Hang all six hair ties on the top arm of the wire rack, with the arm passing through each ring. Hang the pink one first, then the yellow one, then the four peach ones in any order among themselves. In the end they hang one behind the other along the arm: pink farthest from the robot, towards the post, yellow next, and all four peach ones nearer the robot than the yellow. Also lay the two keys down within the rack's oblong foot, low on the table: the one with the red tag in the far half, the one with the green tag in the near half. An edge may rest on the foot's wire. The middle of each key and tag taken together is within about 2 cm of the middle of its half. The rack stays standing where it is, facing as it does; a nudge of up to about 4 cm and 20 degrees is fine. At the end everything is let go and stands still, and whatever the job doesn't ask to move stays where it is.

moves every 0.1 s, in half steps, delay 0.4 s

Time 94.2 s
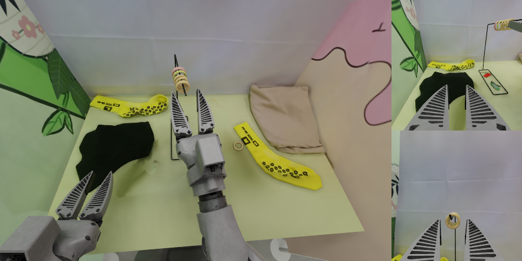C558 R500579326474485595596501527056e563565177 L446610282500541591600500500037e446545123 E500554

R561570486467462476500
R565568490470462472500
R568560498474464470500
R574558504474464470500
R580558509476466469500
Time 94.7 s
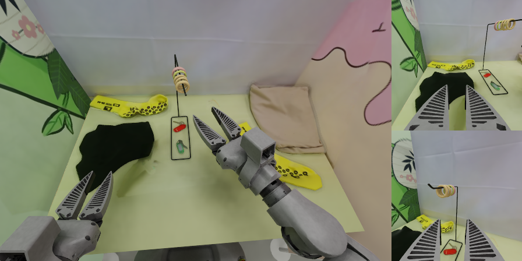C558 R513596322446518582584502555056e591562175 L446610282500541591600500500037e446545123 E500554

R583552515478466467500
R579552515480466467500
R587546527484468465500
R584542529486468463500
R580538533488468463500
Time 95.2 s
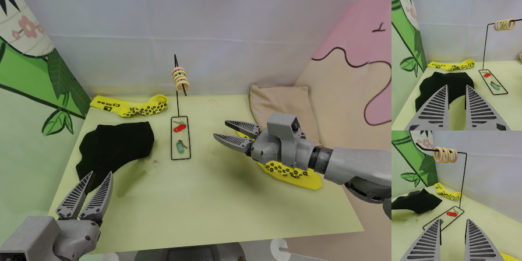C558 R529612319431550552560501580056e609553194 L446610282500541591600500500037e446545123 E500554

R572536534492468465500
R560534536496468468500
R544530533498474474500
R528526528499478478500
R513526519501486486500
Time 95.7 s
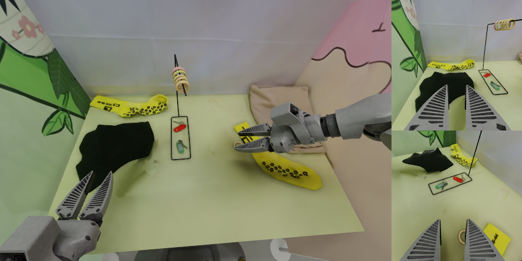C558 R548628319440577519532502595056e609544219 L446610282500541591600500500037e446545123 E500554

R503524514502494496500
R504518506
R504508504
R504502502
R504502502
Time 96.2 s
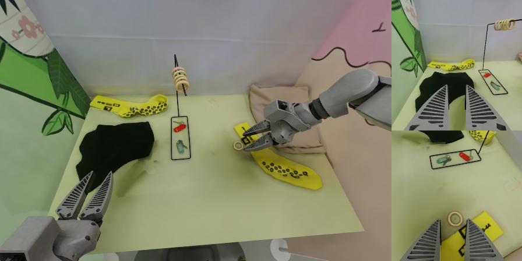C558 R556637323453588506513500599056e598540235 L446610282500541591600500500037e446545123 E500554

R506504500
R506504500
R504502500
R504502500
hold
hold
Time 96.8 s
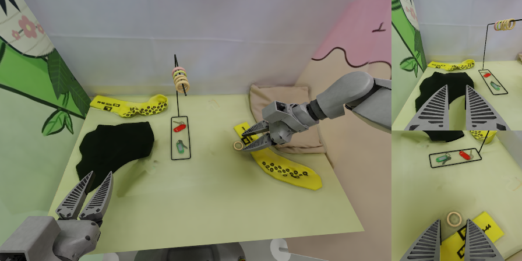C558 R556638324453588506513500599056e596540236 L446610282500541591600500500037e446545123 E500554

hold
R486510503
R470518506
R466522504
R478522503
R488514501
R492506502
R494504502
R494504502
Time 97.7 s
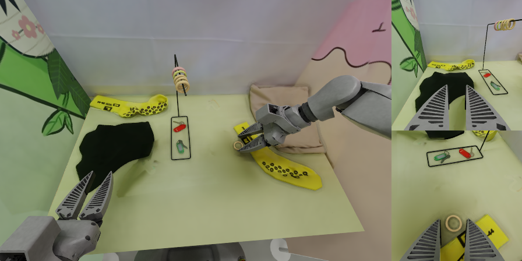C558 R553643325454588506513500599056e592541237 L446610282500541591600500500037e446545123 E500554

R494502502
R496502500e506492504
R496500500500500500465e508492504
R498496502500500500465
R498498500500500500483
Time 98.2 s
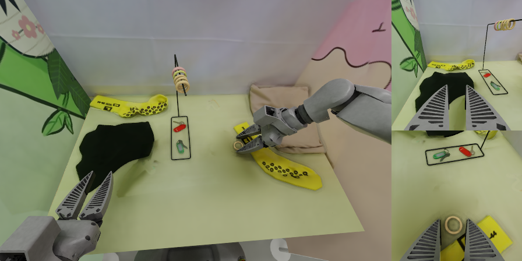C558 R552645325453588506513500599056e589541238 L446610282500541591600500500037e446545123 E500554

R500500500498500500489
R500502498498500500489
R494498502500500500489
R494482500502502504490
R496468496500508508490
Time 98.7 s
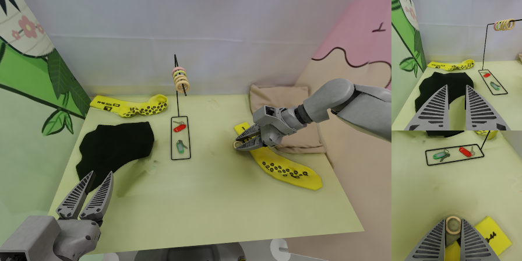C558 R552645325454588506513500599033e591540238 L446610282500541591600500500037e446545123 E500554

R486448491501518518490
R475432487505526526490
R468432472506530530490
R456434461506532532490
R448442455508534533490
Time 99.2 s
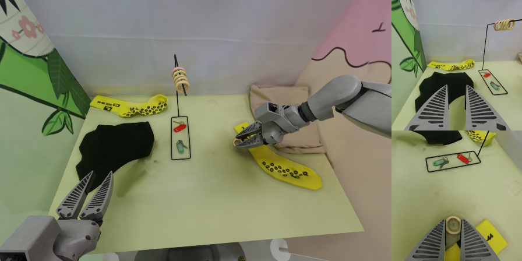C558 R549638326449585510517499599033e596540235 L446610282500541591600500500037e446545123 E500554

R445446453510534531490
R441452449510534529490
R437454450512534529490
R433454452516534529490
R428446456518536529490
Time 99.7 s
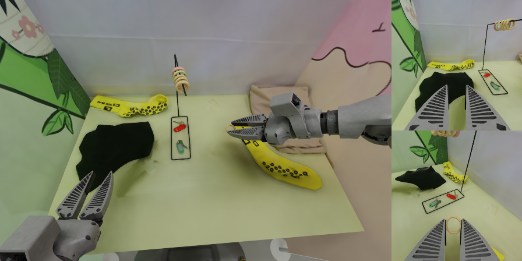C558 R537614325432564537546497589033e613544212 L446610282500541591600500500037e446545123 E500554

R428442460521538527490
R432436466523538525490
R432434468525538525490
R435430474527538524490
R441426479527538522490
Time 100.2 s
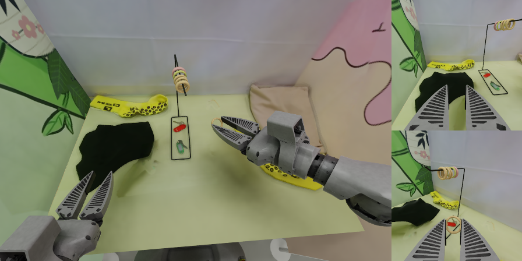C558 R522598318438538568573497568032e613551185 L446610282500541591600500500037e446545123 E500554

R449426485527538518490
R463440490523534513490
R472448494519528511490
R482460499514518509490
R490472501510512507490
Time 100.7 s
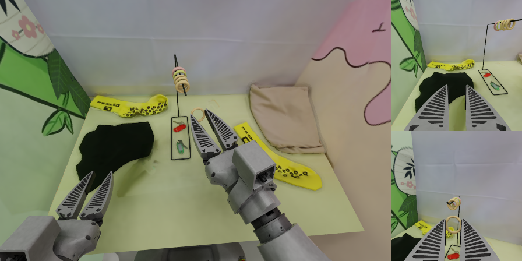C558 R506580311461509592592497539032e593560167 L446610282500541591600500500037e446545123 E500554

R496484504504506502490
R496494504
hold
hold
hold
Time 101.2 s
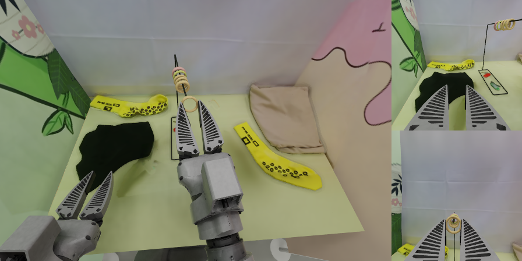C558 R502570310479494598598499521032e576563163 L446610282500541591600500500037e446545123 E500554

hold
R498504500
hold
hold
hold
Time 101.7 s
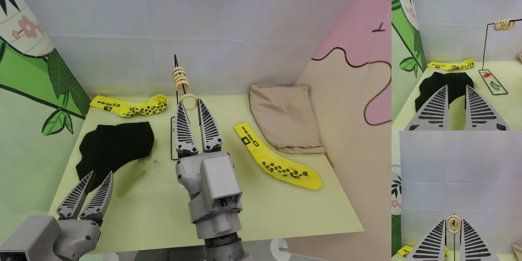C558 R501569310479494598598500521032e575564164 L446610282500541591600500500037e446545123 E500554

R495504512
R493508524
R492510538
R491508546
R493510548
R493514546
R496510538
R496502530
R499496516
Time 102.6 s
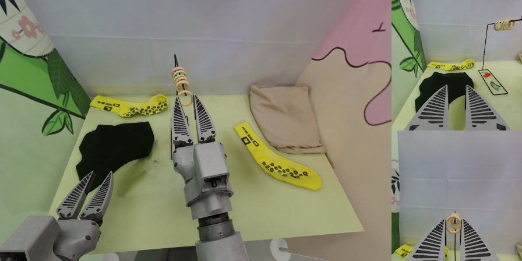C558 R499573317479495598598499521032e572565169 L446610282500541591600500500037e446545123 E500554

R502492506
R504494502
R504494502
R504494502
R504494502
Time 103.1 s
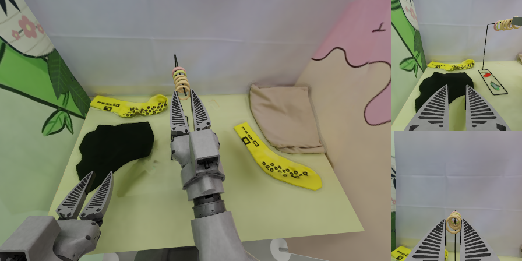C558 R497576324479494598598499521032e568566175 L446610282500541591600500500037e446545123 E500554

R502496500
hold
hold
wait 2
R500500500502500500526
R500502500500500500526
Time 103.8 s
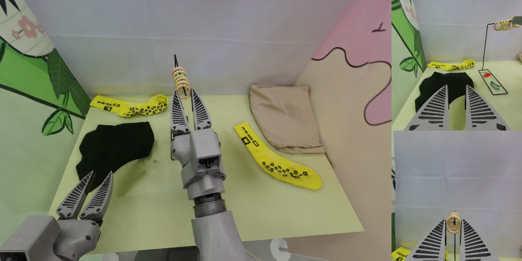C558 R498575324479494598598500521032e568566175 L446610282500541591600500500037e446545123 E500554

R503508480500500500518
R508512460
R514528423494500498500
R520540395488500495500
R520550391482498495500
R518550401480498495500
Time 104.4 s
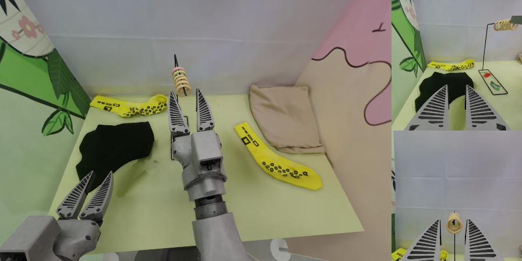C558 R499575322479493598598500521056e569565173 L446610282500541591600500500037e446545123 E500554

R512540427484500495500
R507532448488500497500
R502518472
R499512486
R498508494
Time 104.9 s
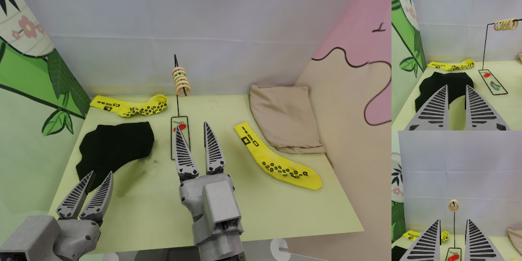C558 R503582301479503598598500521056e577561157 L446610282500541591600500500037e446545123 E500554

R498506494
R498506494
R498508494
R498506496
R498504498
hold
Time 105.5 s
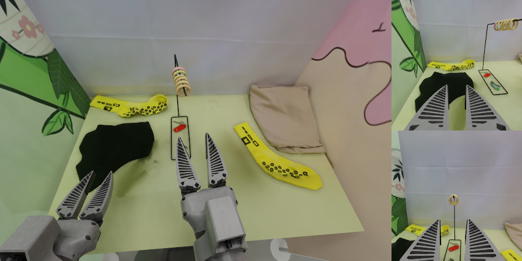C558 R504584297479507598598500521056e579559153 L446610282500541591600500500037e446545123 E500554

hold
hold
hold
hold
hold
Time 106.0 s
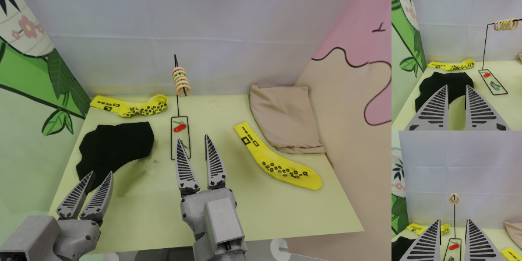C558 R504585296479507598598500521056e579559152 L446610282500541591600500500037e446545123 E500554

hold
hold
hold
hold
hold
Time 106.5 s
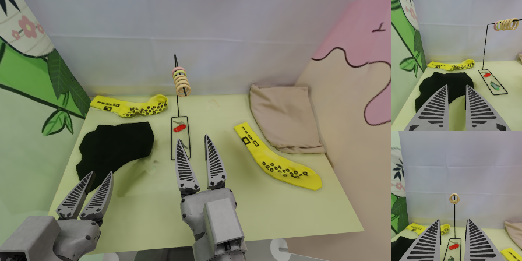C558 R504585296479507598598500521056e579559152 L446610282500541591600500500037e446545123 E500554

hold
hold
hold
hold
hold
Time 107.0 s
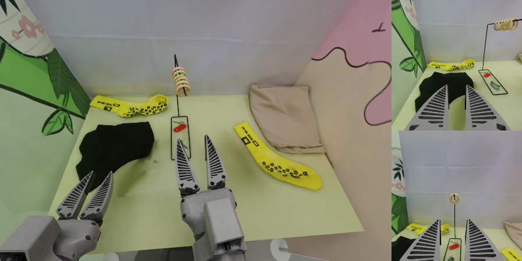C558 R504585296479507598598500521056e579559152 L446610282500541591600500500037e446545123 E500554

done
